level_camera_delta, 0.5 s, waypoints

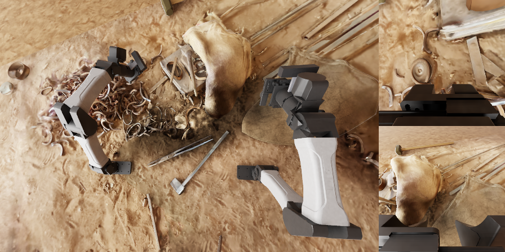R 261 584 205, 0 69 73, 100 -1 0, 74. L -400 762 404, 18 91 38, 49 26 -84, 8. Camera 794, -11 98 15, 99 11 0

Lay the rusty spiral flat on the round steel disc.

R500500500500500500500 L504500508501513499492
